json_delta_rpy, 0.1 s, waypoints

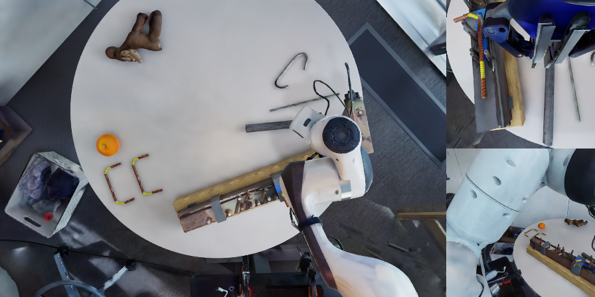R 669 -33 153, -10 -14 -98, 97 19 -13, 20. Camera 757 231 1100, -13 1 -99, 1 -100 -1

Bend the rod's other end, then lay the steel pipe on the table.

{"arm": {"position": {"x": 23.3, "y": 6.6, "z": -29.3}, "rotation": {"roll": -1.4, "pitch": -7.6, "yaw": -2.2}, "grip": 0.22}}
